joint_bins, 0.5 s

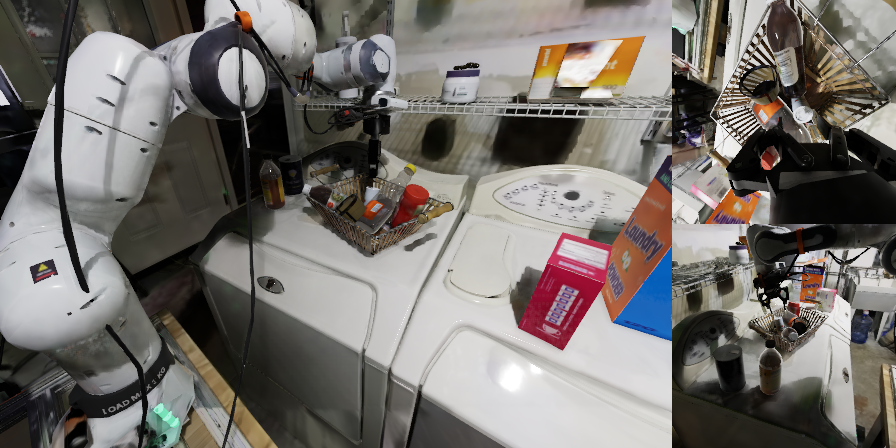R joints 0 37 0 -64 -8 87 63, 668 -32 145, -24 -13 -96, 84 47 -28, 59. Camera 44 -447 423, 63 58 -51, 66 -75 -4

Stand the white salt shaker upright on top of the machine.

127 125 128 111 129 144 129 180
